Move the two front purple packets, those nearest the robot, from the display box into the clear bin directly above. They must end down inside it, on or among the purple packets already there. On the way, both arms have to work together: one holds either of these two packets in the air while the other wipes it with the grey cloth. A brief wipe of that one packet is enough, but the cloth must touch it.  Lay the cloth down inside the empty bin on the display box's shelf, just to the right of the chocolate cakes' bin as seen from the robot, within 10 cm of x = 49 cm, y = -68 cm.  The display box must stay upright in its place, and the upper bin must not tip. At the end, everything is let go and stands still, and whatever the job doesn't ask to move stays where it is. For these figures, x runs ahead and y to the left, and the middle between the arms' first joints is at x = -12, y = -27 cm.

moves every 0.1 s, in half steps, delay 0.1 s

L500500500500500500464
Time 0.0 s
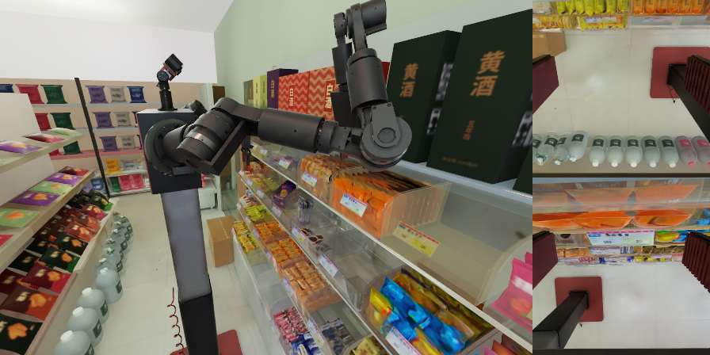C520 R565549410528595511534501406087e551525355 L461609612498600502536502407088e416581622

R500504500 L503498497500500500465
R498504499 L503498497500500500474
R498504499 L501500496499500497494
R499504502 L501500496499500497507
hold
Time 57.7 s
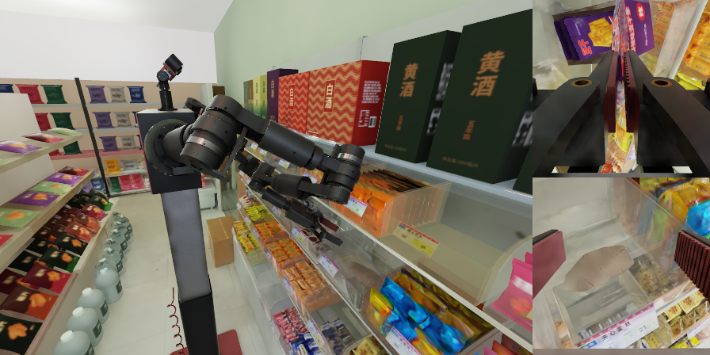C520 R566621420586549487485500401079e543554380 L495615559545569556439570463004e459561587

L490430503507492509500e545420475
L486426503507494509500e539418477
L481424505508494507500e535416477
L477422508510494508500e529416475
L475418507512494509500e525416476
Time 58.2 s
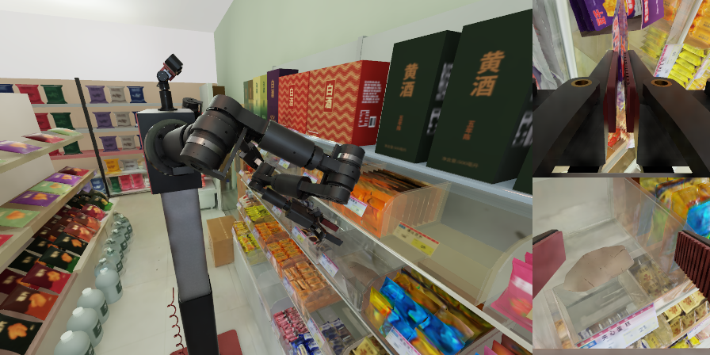C520 R566621420586549487485500401079e543554380 L489595561534568565435567463004e469539580

L473416509510494506500e519416475
L470418510511496504500e513418477
L468418511511496504500e509422478
L468420511511496504500e506426481
L468422511511496504500e501428481
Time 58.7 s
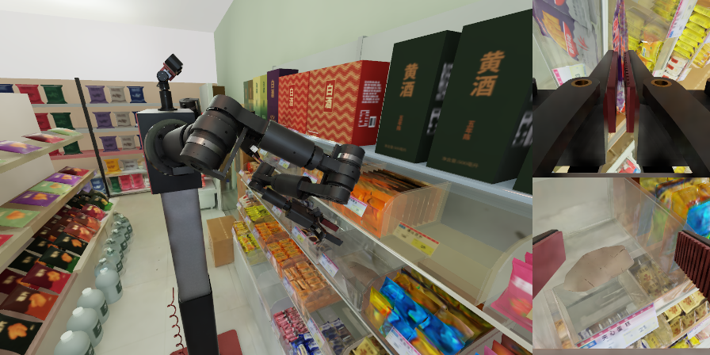C520 R566621420586549487485500401079e543554380 L482577564528564572434567466004e472521575

L468426511511496504500e499432482
L468430509510496502500e496438483
L468434509510498502500e493442484
L470440510509498504500e493448486
L473448509508498501500e492454488
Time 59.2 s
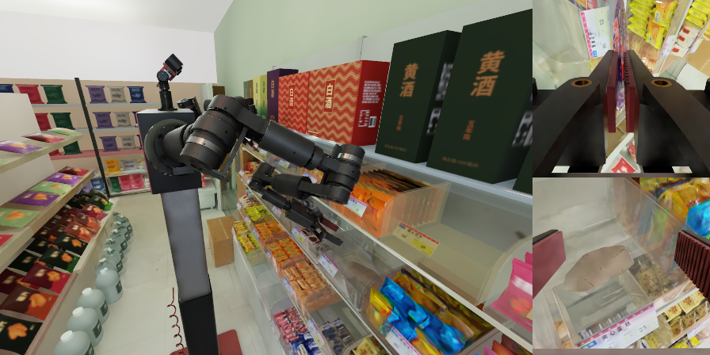C520 R566621420586549487485500401079e543554380 L472559567523557579432567470004e471505571

L475454507506498500500e491460490
L481460505506500500500e493468491
L485468505506500500500e494474493
L488478504e495480496
L493488501e496488499
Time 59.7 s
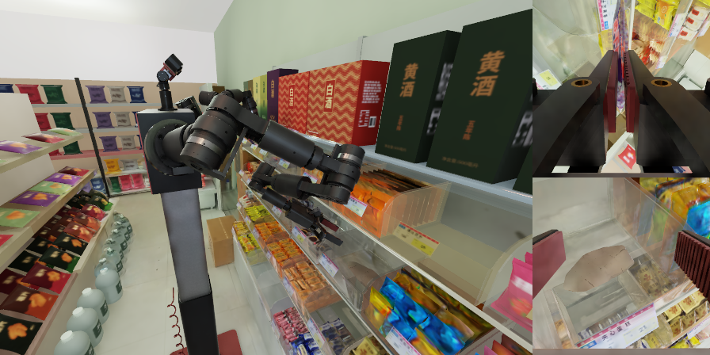C520 R566621420586549487485500401079e543554380 L468551568522554581432568473004e470498569

L497494501e500496500
hold
hold
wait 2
L504502501501498498500e500500500
L520510504500498489500e499498504
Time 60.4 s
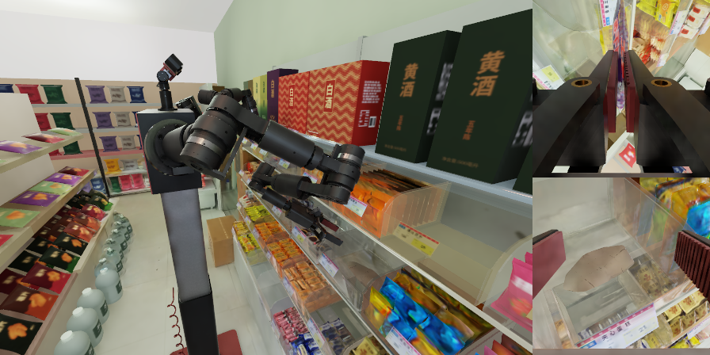C520 R566621420586549487485500401079e543554380 L468550568522554581433569473004e469497569

L541520506500496478500e498496506
L560526511499498470500e498494510
L575526517501500466500e497492512
L586524522502502464500e497490514
L592520524502506462500e497490514
